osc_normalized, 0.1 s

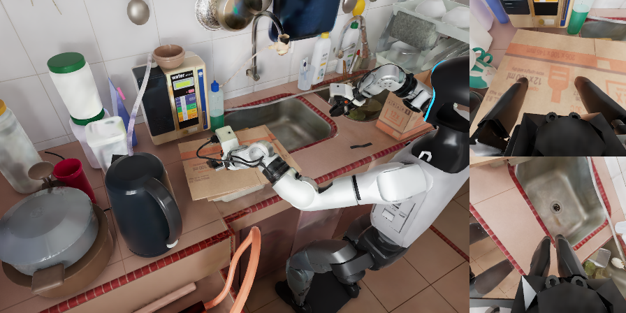R 347 -117 158, 53 19 -83, 70 -65 30, 7. L 416 294 119, 72 -10 -68, -14 -99 0, 76. Camera -125 648 747, 58 -43 -69, -59 -81 0

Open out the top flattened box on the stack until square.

[0.011, 0.160, -0.074, 0.114, -0.019, -0.034, 0.84, 0.000, 0.000, 0.000, 0.000, 0.000, 0.000, -1.00]
